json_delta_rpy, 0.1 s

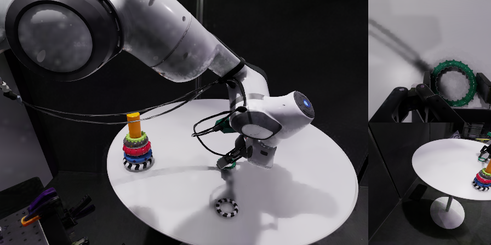R 675 -157 19, 4 57 -82, 100 -8 0, 64. Camera 178 -483 491, 60 64 -48, 73 -69 -1

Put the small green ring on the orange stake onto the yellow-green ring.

{"arm": {"position": {"x": -8.5, "y": 9.6, "z": 17.4}, "grip": 0.52}}
